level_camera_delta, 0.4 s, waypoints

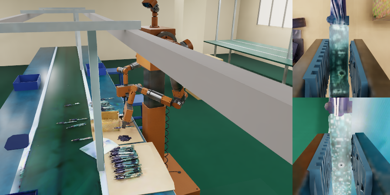R -178 824 2117, -1 100 0, -90 -1 -45, 13. L -159 819 1653, -27 96 -3, -12 -1 99, 14. Base. Camera 878, 0 34 94, 100 0 0

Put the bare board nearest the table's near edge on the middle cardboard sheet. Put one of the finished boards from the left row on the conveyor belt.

R500490501500500500487 L500493498500500500486 B500500500
